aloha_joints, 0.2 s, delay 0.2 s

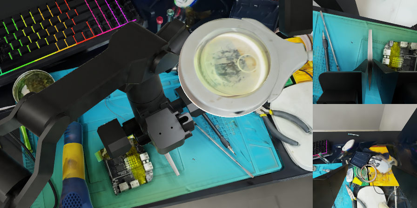R joints -1 68 65 -37 1 1, 351 -318 247, 75 -3 -66, -4 -100 0, 86. L joints -48 132 110 -71 17 117, 249 -48 38, -26 -15 -95, -28 96 -8, 7. Camera -50 25 792, 44 -9 -89, -20 -98 1
[-0.845, 2.309, 1.915, -1.236, 0.304, 2.035, 0.08, -0.013, 1.186, 1.127, -0.653, 0.015, 0.013, 1.00]

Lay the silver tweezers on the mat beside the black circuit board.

[-0.822, 2.419, 2.072, -1.346, 0.302, 2.335, 0.04, -0.013, 1.186, 1.127, -0.653, 0.015, 0.013, 1.00]
